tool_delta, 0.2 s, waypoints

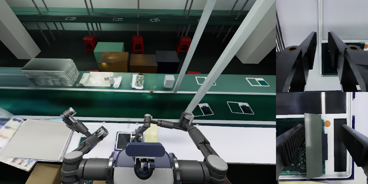R -33 1211 385, -34 94 1, 6 1 100, 57. L -598 1188 432, 1 100 1, 100 -1 -2, 19. Camera 1263, 1 77 63, 100 -1 0

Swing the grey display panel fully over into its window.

R503505494499499500502 L498501504501500500502
